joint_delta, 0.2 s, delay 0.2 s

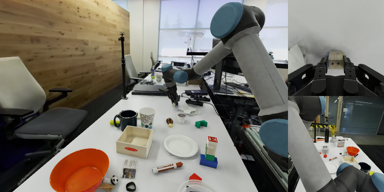R joints -229 -52 94 -133 -110 -94, 471 -460 34, -24 -24 -94, 71 -70 -1, 28. Camera 445 553 437, 24 -91 -34, -97 -26 1

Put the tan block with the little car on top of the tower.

R509424486590502501472
